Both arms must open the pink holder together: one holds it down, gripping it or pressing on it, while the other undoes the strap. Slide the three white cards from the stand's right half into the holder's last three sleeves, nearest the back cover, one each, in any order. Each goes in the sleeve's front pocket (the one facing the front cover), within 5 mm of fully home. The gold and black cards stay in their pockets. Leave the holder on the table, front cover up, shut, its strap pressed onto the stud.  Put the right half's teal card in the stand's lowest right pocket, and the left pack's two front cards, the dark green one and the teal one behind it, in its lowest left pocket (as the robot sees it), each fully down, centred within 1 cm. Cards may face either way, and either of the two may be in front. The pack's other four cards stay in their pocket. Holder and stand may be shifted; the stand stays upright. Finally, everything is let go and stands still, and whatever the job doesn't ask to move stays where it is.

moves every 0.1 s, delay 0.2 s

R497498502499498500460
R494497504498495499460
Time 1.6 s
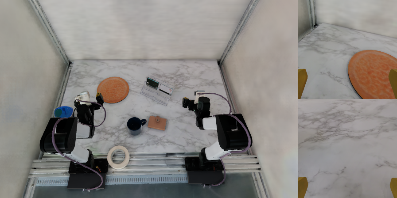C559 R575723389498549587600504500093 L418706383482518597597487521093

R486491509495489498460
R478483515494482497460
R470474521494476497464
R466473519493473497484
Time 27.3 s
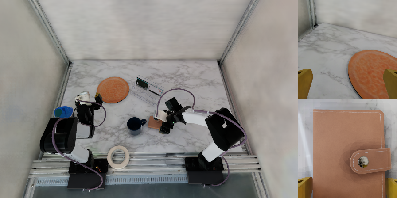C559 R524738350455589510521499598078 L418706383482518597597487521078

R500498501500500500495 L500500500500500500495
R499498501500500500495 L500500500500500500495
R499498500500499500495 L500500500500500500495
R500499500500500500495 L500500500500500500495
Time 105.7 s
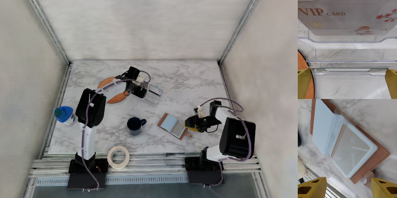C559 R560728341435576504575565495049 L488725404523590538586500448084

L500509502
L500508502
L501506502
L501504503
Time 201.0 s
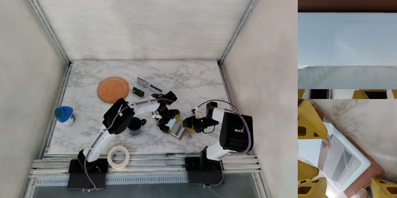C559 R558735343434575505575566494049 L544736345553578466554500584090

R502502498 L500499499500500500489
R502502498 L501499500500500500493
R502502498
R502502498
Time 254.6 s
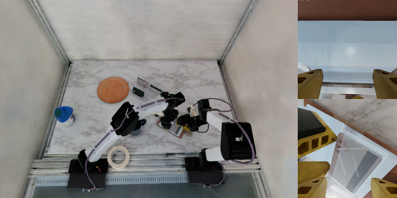C559 R551733345441580509579560485049 L539738350524595482553503585056

R496493504502499502500 L502495503501501497500
R496491504502499503500 L502495503
R495490505503499504500 L502496502
R495488505503499504500 L502496501
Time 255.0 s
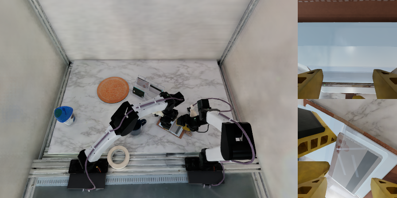C559 R551733345441580509579560485049 L539738350525595482553502585056

R495486505503499505500 L502496501
R495484505503499506500 L501496502
R494482506503499507500 L501496502
R493482506504499506500 L502496501
R493483506504499506500 L501496500
R493483506503499506500 L499497500
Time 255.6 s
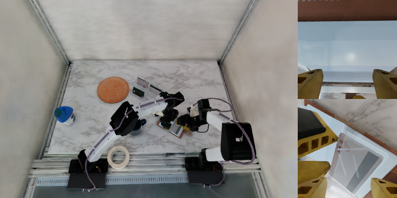C559 R551732345441580509579560485049 L540738350527595482555501584056

R493485505502499506500 L498497501
R493485505502498506500 L498497501
R493485505502498506500 L498497500
R493486505502499506500 L498497500
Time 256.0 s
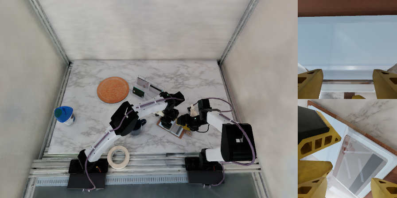C559 R551732346441580510579560486049 L540738350527595482555500584056

R494489503502499505500 L498497500
R496492502502499504500 L498498500
R497494502502499503500 L498500500
R497496503 L498502500
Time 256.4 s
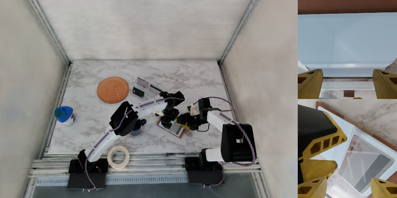C559 R550729346438578510577563486049 L540737350528594482555500584056

R498497503 L498503500
R499498503 L499502501
R500500502 L499502501
L500502501
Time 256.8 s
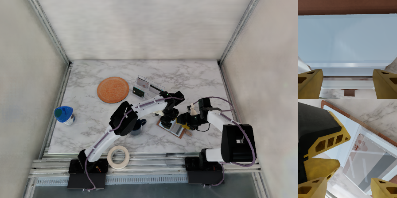C559 R549728346436576510575565487049 L540737350527595482554500584056

R501502501
R501502501
R501502501
R501502501
R502502501
R502502501
R501502501 L500502500
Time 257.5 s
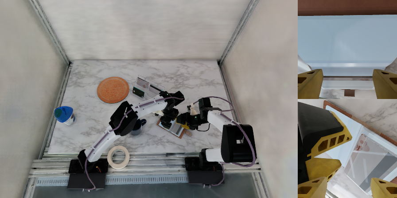C559 R549728346436576510575565487049 L540737350527595482554500584056

L500502500
R501502500 L500502500
R502502501 L500502500
R509501499500498499514 L501501500500500499475
R516501497500495500514 L501500499499500498475
R521501495499492500508 L503496498496499493486
R519502490497490501500 L505492496493499489500
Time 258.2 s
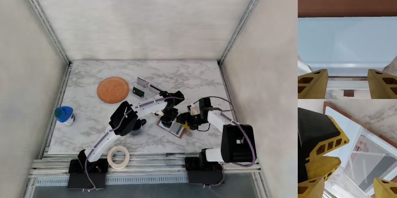C559 R551728348436576513575565490062 L540737351527595483554500584031

R510502483495490502500 L505491494493499489500
R503501481494492503500 L508486496493499487500
R499500482494494503500 L511486495494499486500
R498500484494496503500 L510487496495499488500
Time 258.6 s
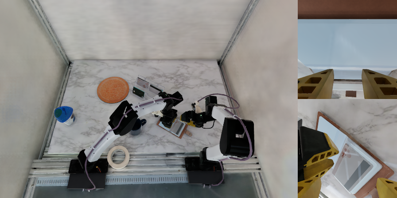C559 R557728350437577511577564497062 L540738349532592477553502585030

R497500486493497503500 L508487497497499490500
R497500487493498504500 L507489498498500492500
R497500488493499504500 L505491498499500494500
R496500488493500504500 L505494499499500494500
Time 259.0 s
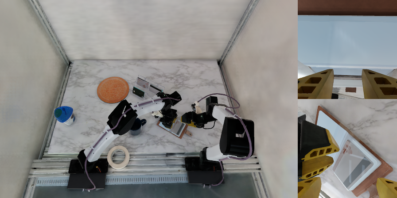C559 R558728349437577509577563500062 L541738348537589475553502585030

R496499489494500503500 L504497499499500495500
R496499492495500503500 L503499499499500495500
R497500494497500502500 L503501499499500496500
R498500497 L503501499499500496500
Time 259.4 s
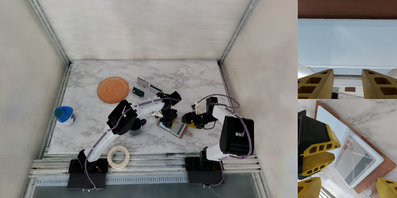C559 R557728347436576506576565497062 L542738348538589475553502585030

L503501499499500496500
L503501499499500496500
L503501499499500496500
L503501498499500497500
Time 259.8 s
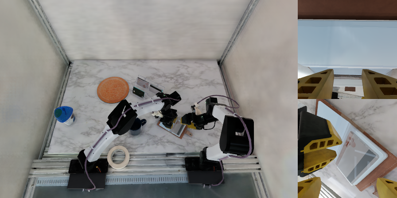C559 R557728346434575504575566496062 L542738348539589474553502585030

L503501498499500497500
L502501499
L502501499
hold
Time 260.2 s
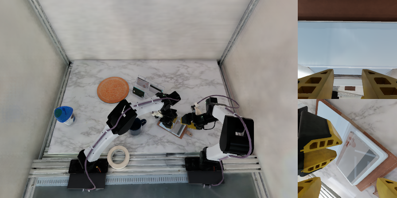C559 R557728346434575504575566496062 L542738348540588474552501585030

hold
hold
hold
hold
